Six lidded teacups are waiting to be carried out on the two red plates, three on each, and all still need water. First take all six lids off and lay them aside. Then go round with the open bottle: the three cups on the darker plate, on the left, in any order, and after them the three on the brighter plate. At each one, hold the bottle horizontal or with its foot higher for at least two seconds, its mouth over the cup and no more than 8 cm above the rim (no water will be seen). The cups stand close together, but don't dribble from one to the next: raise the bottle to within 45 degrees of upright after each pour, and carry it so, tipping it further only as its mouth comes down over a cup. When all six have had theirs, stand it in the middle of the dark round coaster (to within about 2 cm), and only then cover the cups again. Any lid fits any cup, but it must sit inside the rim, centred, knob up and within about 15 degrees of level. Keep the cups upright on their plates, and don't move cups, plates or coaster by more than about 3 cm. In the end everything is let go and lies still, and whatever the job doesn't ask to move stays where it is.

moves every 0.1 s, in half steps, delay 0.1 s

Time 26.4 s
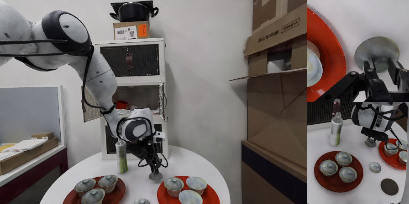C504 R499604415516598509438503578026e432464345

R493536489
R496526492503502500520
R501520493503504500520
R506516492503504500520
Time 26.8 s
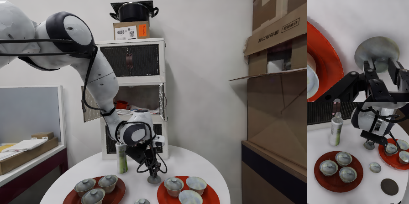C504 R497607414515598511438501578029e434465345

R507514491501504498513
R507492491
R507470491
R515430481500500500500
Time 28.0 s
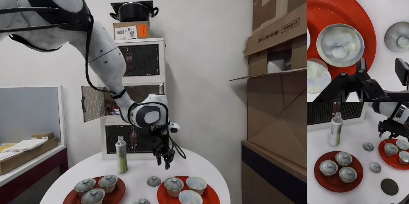C504 R510589401507599508430499572046e439454333

R534512456488490509500
R526522467489490507500
R525530471489492507500
R525534474489492504500
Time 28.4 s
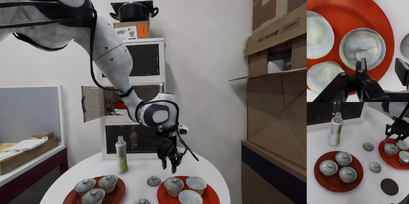C504 R515589394502600504427499568046e442454331

R527534478489494504500
R523528483492496504500
R516528489493498502500
R512528494493498502500
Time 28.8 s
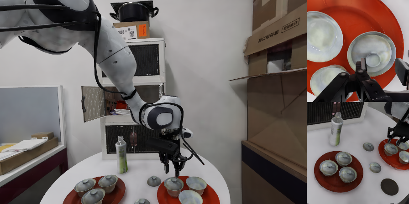C504 R518592391501600502425499566046e445456331

R508530496493498502500
R510530497494500501500
R510530497
R511526496
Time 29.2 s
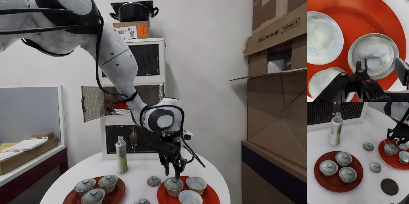C504 R518595391500600502424499565046e445457332

R512520497
R512516497
R513512500
R513512500
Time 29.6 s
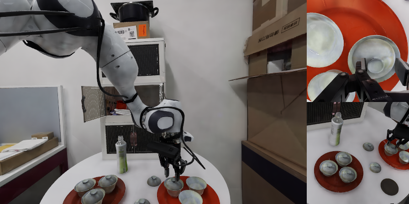C504 R518596391500600501424499565046e446458333

R511512499
R510512497
R507510498
R503506500
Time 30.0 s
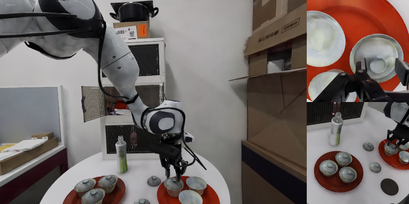C504 R519597391500600500424500565046e447459333

hold
hold
R497496500
R498496499
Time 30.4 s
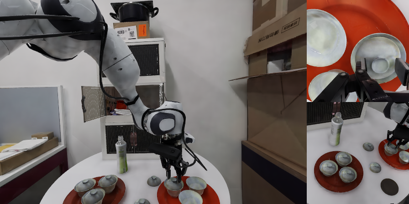C504 R519598391500600500424500565046e447460333

R497496498
R497498498
R497498498
R497498498
R497498498
R498498499
R498496499
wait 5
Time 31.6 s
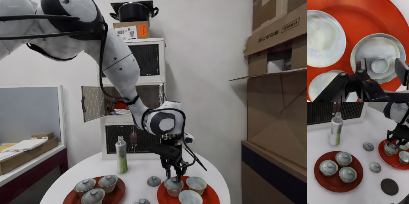C504 R519598391500600500424500566046e447460333

hold
hold
hold
hold
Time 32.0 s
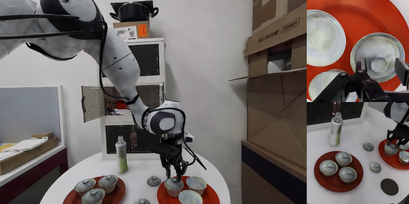C504 R519598391500600500424500566046e447460333

hold
R500502497500500500460
R500502497500500500460
R500502497500500500460
R500502497500500500467
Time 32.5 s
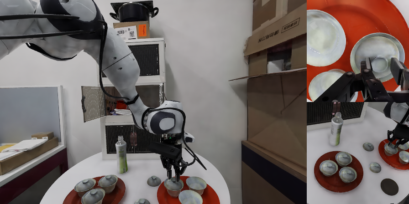C504 R519598391500600500424500566030e447460333

R500502497500500500475
R500500497500500500475
R500480497500500500475
R500458497
R467438507
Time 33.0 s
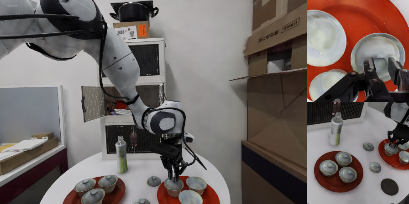C504 R519598391500600500425500566026e447460333

R435424515
R406438523
R392460525
R393480521
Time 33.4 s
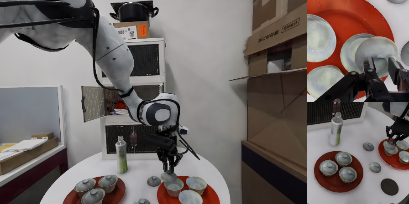C504 R512589394500600500424500565026e442453330

R400492519
R407496519
R414498522
R418512525
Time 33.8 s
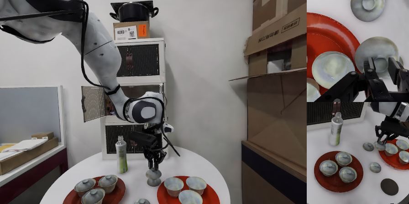C504 R495588396498600498424500565026e435449330

R422526526504500495490
R428536525504500495490
R450558522505500496490
R471576521506502495490
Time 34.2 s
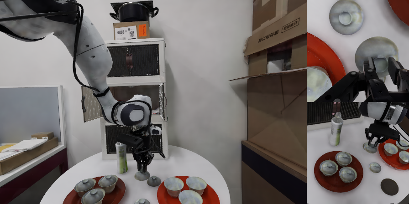C504 R482592399498600497424500565026e431449331

R490590520506502495490
R500594520505504496490
R504590521505504496490
R508566522507504498490
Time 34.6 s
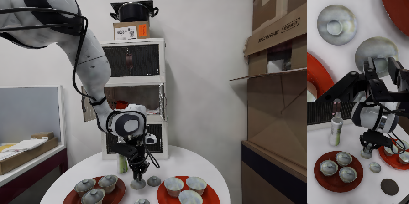C504 R478602398499600496423501564026e431453335

R510546523507504498490
R512526527508504499520
R512512527508502499520
R512508530508502499520
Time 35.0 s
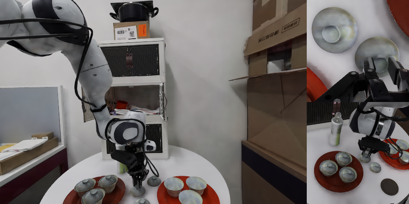C504 R478608397500600496424502564029e432456338

R512506527508502499512
R510484526508502499500
R509460525507502501500
R490418523507502501500
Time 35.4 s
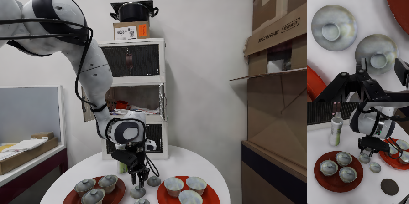C504 R478608398500600497424502565045e432456338

R469384517506502499500
R438392508
R414412500
R399440493
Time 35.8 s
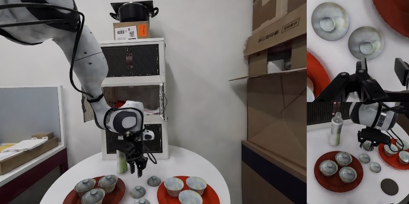C504 R475595401500600499424500565045e429449333

R425466490
R427482489
R428488492
R421492494
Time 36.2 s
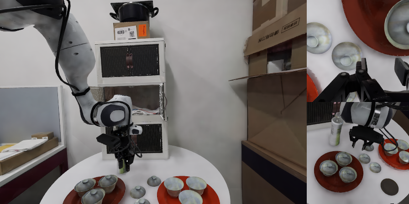C504 R461590400499600499424500565045e422443328

R434492500
R441502505
R452510506505502496500
R458516508507502498500
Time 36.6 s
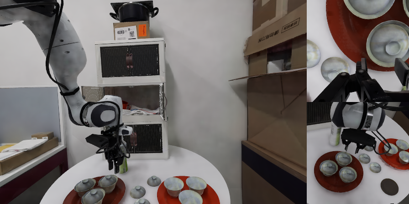C504 R450590399499600497424501565045e418442326

R464518510507502498500
R469516514507502498500
R478514516507502498500
R487516517507502498500
